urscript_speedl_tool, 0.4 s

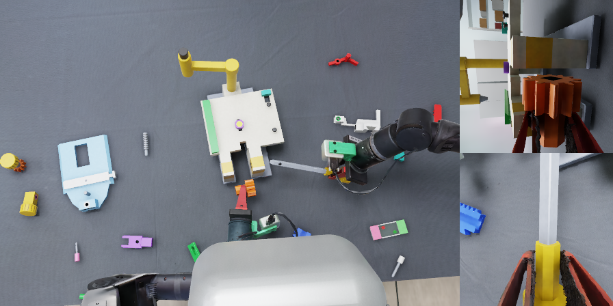R 246 924 205, -49 86 -16, 7 22 97, 18. L 29 969 165, 8 25 97, 5 97 -25, 22. Camera 1035, 0 97 26, 100 0 0

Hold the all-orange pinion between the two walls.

speedl(in_tool([0.000, 0.000, 0.000, 0.00, 0.00, 0.00]), a=5) # right
rq_move(255) # right
speedl(in_tool([-0.006, -0.011, 0.024, 0.00, 0.00, 0.00]), a=5) # left
rq_move(255) # left
